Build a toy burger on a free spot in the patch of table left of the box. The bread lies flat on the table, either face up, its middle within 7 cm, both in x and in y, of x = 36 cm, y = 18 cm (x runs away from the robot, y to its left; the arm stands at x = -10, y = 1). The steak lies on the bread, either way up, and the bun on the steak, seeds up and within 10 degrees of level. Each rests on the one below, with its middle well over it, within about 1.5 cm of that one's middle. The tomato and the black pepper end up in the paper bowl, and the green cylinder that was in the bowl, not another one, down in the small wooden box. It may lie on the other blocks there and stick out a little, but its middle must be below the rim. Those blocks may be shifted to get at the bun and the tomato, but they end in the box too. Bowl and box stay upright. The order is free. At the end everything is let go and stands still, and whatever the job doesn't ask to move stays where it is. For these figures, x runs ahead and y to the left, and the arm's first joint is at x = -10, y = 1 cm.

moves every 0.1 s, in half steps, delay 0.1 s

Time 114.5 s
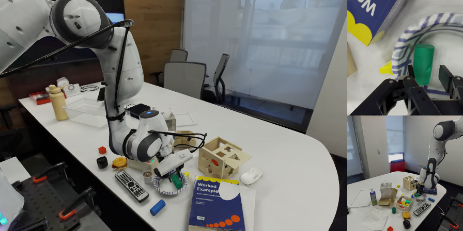C526 R503654413525596512413528459040e444499379

R516536506500508500500
R510532502500506500500
R506528502500506500500
R506524502500506500500
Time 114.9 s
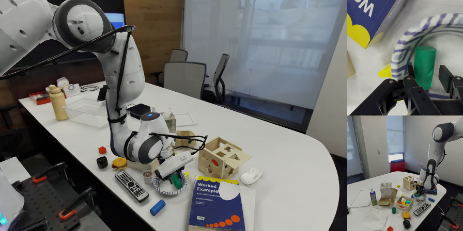C526 R503657413525596512413528459040e445502380

R508522502500506500500
R508522504500506500500
R510520504500506500500
R510520504500506500500
R510520504500506500500
R510520504500506500500
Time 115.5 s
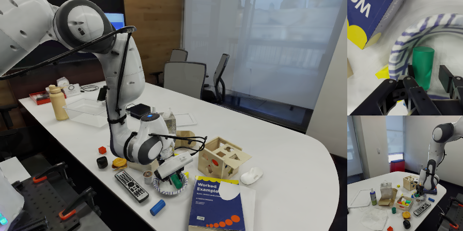C526 R503657413525596512413528459040e445502380

R508518504
R506514502
R504508502
hold
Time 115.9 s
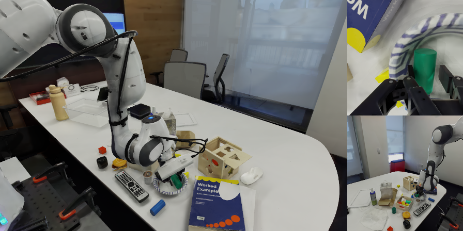C526 R504660413525596511412528461040e446504381

hold
R500496498
R500496496
R498496496
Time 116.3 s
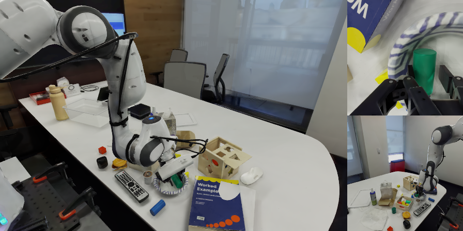C526 R504660414525596511412528461040e446505381

R498496496
R498496498
R498496498
R498496498
R498496498
R498496498
R498496498
R498496500
R498496500
R496498500
R496498498
R496500498
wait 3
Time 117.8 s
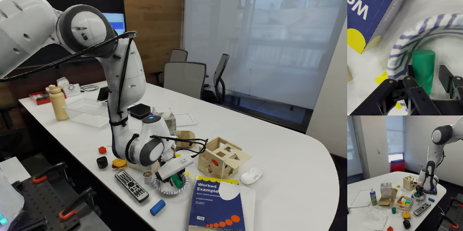C526 R504660413525596511412527461040e446504381

R500500500500500500460
R500500502500500500460
R500500502500500500462
R500500500500500500471
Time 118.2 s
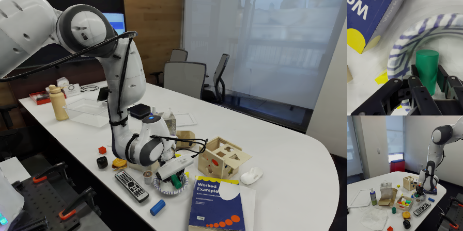C526 R504660413525596511412527461030e446504381

R500500500500500500471
R500500500500500500471
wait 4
R498490498
R494478498
R492448496
R492422494
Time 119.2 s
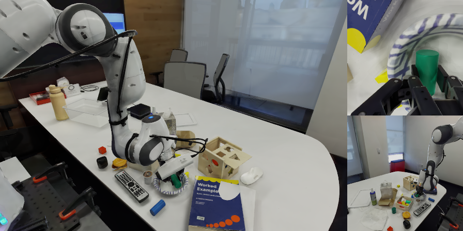C526 R504658413525596511412528461030e445501380

R488398498
R484384502
R460402522500516508490
R438428542500534514490
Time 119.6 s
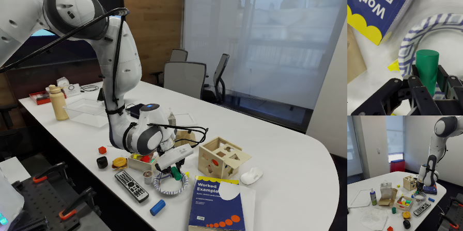C526 R503644414526596510411528464030e440492379

R408462572500558522490
R388488598500574528490
R374504616500584532490
R374510622502590532490
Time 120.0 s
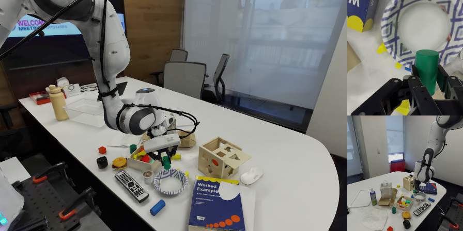C526 R488640426515599503401515495030e432484383

R400512608502580526490
R424512594502572522490
R456510566500552516490
R478512548500538512490
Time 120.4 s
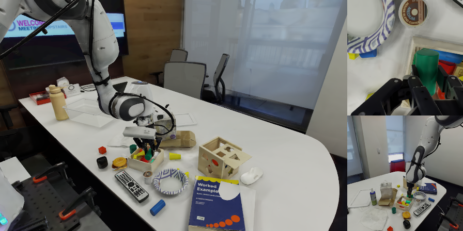C526 R472640439504600499404504529030e425484389

R498514530502522506490
R508516520502514504490
R512516514502508502490
R512516514
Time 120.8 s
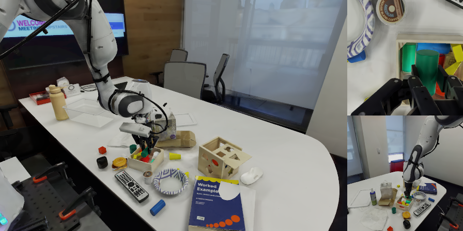C526 R469640442500600499408501540030e424484390

R512516514
R514514516
R512514514
R508512510
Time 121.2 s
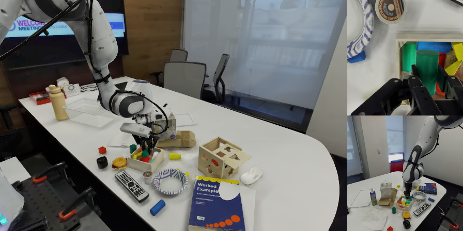C526 R470640443500600499409501541030e424485391

R504508506
R502502502
hold
R500494498
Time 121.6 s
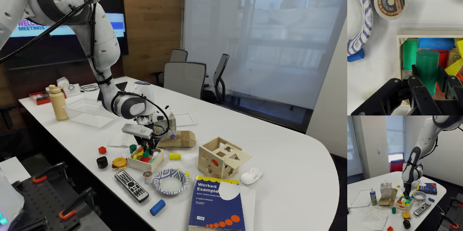C526 R471642444500600500409500542030e425486391

R498494498
R498496496
R496496496
R498496496
R498496496
R498496496
R498496496
R498496496
R498496496
R498496496
R498496496
R498496498
hold
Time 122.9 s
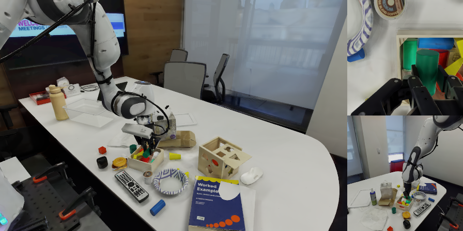C526 R470642444500600500409500542030e425486391

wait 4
R502508500
R506512502
R506518502
R508524502
R508530502
R508534502
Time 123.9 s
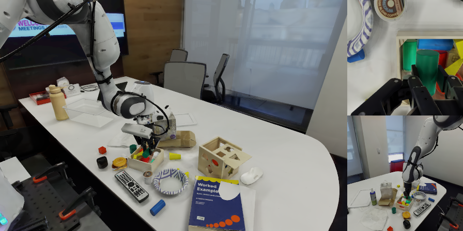C526 R470642443499600499409500542030e425486391

R510536504
R512538508
R516538510
R518538512
